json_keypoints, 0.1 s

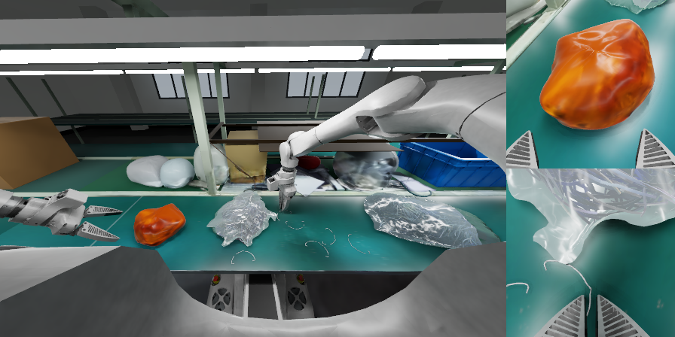R 311 -132 20, 0 0 -100, 95 31 0, 11. L 146 582 98, 41 -41 -82, -85 -50 -18, 119. Base. Camera -245 25 580, 87 0 -49, 0 -100 -1
{"right": {"points": [310.4, -132.3, 140.2, 296.1, -136.8, 20.1, 325.2, -127.4, 20.2]}, "left": {"points": [96.5, 630.8, 196.0, 87.1, 547.0, 85.8, 204.9, 617.2, 110.5]}, "base": [0.0, 0.0, 0.000]}

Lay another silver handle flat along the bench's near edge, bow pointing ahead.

{"right": {"points": [309.4, -133.1, 135.9, 294.7, -137.6, 15.8, 324.1, -128.1, 15.9]}, "left": {"points": [96.6, 630.8, 195.9, 87.5, 547.1, 85.8, 204.9, 617.0, 110.4]}, "base": [0.0, 0.0, -0.001]}
